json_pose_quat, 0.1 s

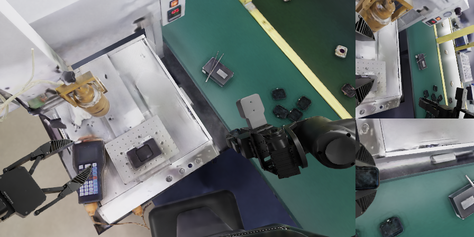R 288 -169 69, 34 5 -94, 16 -99 0, 37. L 302 232 260, 45 -71 -54, -89 -39 -22, 59. Camera 208 38 754, 25 -6 -97, -23 -97 0
{"right": {"position": [0.288, -0.169, 0.069], "rotation": [0.013, -0.981, -0.081, -0.174], "gripper": 0.037}, "left": {"position": [0.302, 0.232, 0.260], "rotation": [0.175, 0.704, -0.524, 0.446], "gripper": 0.059}}

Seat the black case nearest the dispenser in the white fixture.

{"right": {"position": [0.295, -0.161, 0.070], "rotation": [0.021, -0.978, -0.097, -0.185], "gripper": 0.026}, "left": {"position": [0.302, 0.231, 0.260], "rotation": [0.175, 0.705, -0.523, 0.447], "gripper": 0.060}}
